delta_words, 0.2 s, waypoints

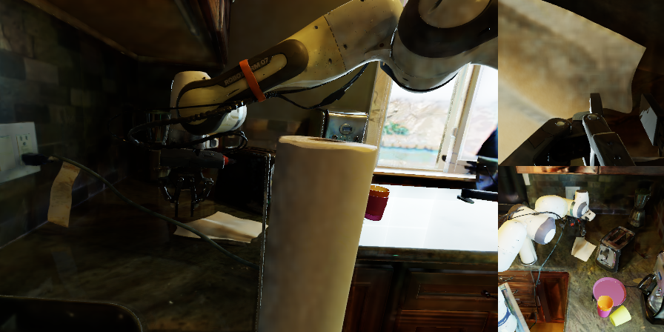R -149 258 595, -3 100 0, -96 -3 -27, 35. Camera 302, 2 20 98, 100 -8 0

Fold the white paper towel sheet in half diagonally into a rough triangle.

R left 11 down 4 away 10 cw 1 tipright 1 open 1
